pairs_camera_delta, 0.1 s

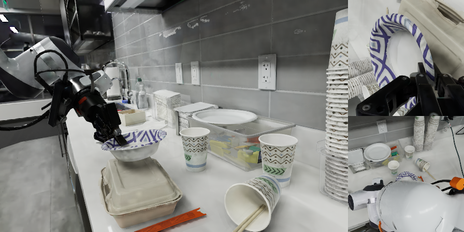R -137 67 582, 64 68 -37, -42 71 57, 14. Camera 307, -7 -97 -21

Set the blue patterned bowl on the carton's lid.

position x=-3 y=+5 z=-8 rotation rx=+0.7 ry=+0.1 rz=+1.6 grip=+1
